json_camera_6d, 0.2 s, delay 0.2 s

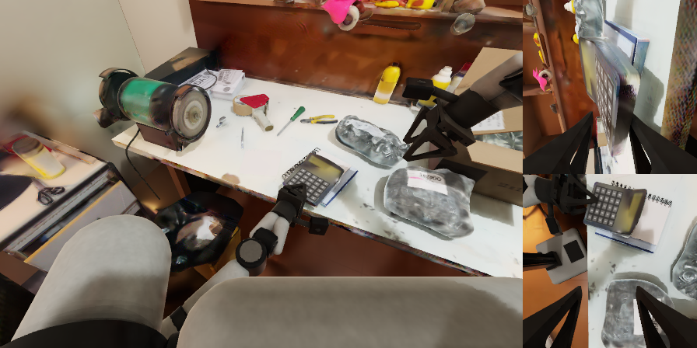R 313 -57 450, -38 50 78, 42 -65 63, 61. L 114 51 616, 54 -46 70, -10 79 60, 40. Base. Camera 517, 0 -70 -72
{"right": {"position": [0.313, -0.057, 0.450], "rotation": [-0.823, -0.567, -0.035, 0.423, -0.651, 0.631], "gripper": 0.061}, "left": {"position": [0.114, 0.051, 0.616], "rotation": [0.834, 0.399, -0.380, -0.105, 0.792, 0.602], "gripper": 0.040}, "base": [0.000, 0.000, 0.000]}

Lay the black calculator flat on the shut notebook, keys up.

{"right": {"position": [0.313, -0.056, 0.450], "rotation": [-0.823, -0.567, -0.035, 0.421, -0.650, 0.633], "gripper": 0.062}, "left": {"position": [0.112, 0.058, 0.606], "rotation": [0.829, 0.397, -0.393, -0.092, 0.792, 0.604], "gripper": 0.040}, "base": [0.000, 0.000, 0.001]}
